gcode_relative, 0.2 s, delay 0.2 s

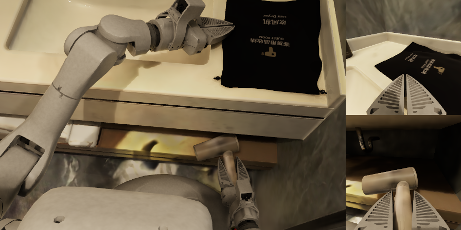R 360 -199 70, 90 17 -41, 19 -98 0, 50. L 594 -131 468, 52 -75 -41, -82 -57 0, 2. Camera 21 -38 1111, 43 4 -90, 9 -100 0

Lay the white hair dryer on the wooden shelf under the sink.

T1 G91 G1 X29.3 Y0.4 Z-1.8 A0.0 B1.1 C-0.1 S10.1
T2 G91 G1 X0.0 Y0.0 Z0.0 A0.0 B0.0 C0.0 S2.2
